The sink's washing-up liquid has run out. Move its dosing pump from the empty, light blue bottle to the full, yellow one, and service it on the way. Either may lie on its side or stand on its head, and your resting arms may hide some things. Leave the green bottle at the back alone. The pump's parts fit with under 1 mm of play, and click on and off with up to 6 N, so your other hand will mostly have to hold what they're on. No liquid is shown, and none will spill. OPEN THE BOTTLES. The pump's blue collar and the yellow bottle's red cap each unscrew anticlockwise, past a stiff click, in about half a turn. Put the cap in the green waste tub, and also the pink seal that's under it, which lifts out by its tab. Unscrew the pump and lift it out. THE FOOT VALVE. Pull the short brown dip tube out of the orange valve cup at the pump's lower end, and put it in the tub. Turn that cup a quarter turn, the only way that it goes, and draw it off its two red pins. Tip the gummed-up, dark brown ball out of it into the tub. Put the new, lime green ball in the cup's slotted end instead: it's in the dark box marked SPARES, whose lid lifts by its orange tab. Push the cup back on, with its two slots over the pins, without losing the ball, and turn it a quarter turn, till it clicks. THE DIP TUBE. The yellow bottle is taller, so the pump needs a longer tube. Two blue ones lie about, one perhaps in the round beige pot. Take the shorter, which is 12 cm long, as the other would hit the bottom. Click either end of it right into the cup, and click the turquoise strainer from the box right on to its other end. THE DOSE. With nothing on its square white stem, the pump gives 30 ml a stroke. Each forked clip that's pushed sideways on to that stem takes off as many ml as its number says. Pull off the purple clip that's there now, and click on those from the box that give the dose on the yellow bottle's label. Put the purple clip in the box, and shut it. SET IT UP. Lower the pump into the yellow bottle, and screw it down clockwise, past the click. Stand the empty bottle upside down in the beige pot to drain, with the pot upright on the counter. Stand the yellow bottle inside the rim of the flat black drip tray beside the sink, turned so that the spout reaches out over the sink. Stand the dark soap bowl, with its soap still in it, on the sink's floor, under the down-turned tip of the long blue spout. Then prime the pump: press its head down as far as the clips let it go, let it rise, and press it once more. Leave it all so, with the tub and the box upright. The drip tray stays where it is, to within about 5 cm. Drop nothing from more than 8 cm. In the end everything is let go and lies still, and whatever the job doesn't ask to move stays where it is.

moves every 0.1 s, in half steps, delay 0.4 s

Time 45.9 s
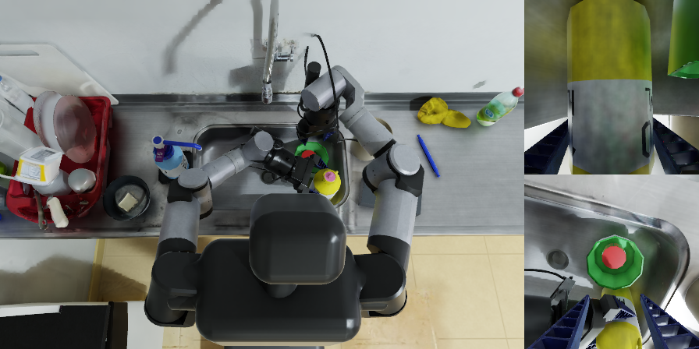C570 R543759372499600500597501524064e579692324 L557777338584545470533500594088e455722316

R522476475498538505500e548470484
R523476467493542505500e552468478
R523478458492544506500e553466476
R523478451489546505500e555466471
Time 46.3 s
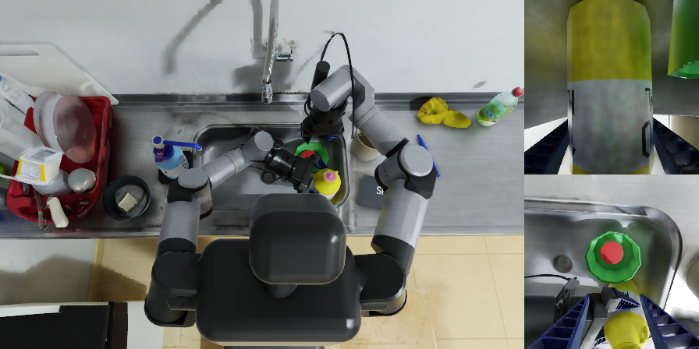C570 R546755369496600501600504503064e586688322 L557777338584545470533500594088e455722316

R524480444486546504500e551468468
R521482441484546504500e549468467
R518486440484544504500e545472464
R514486444484540502500e540476466
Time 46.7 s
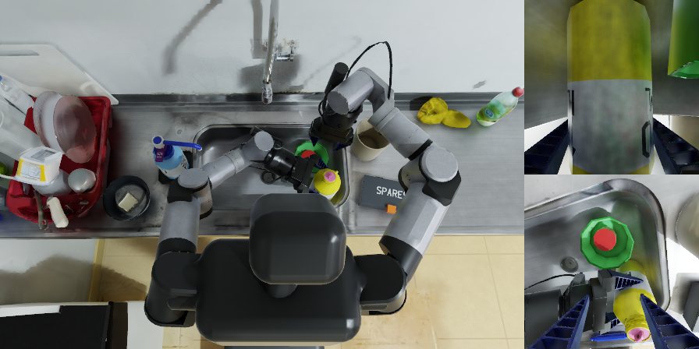C570 R551750361490599496594508468064e597681317 L557777338584545470533500594088e455722316

R511488448484536502500e533478469
R508490458486530504500e528482473
R506492467490522502500e519488479
R502494480494512500500e511492489
